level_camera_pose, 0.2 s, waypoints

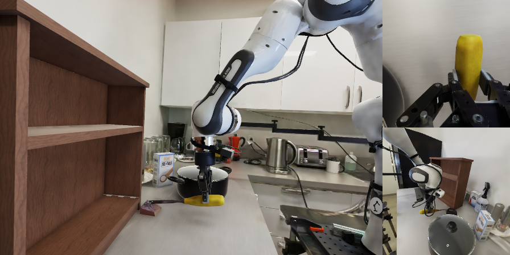R 68 270 637, 9 99 -12, -29 -9 -95, 34. Camera 354, 0 4 100, 100 -5 0
R517568409509599488471491405034

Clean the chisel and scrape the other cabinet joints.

R520568408509599488471491405000
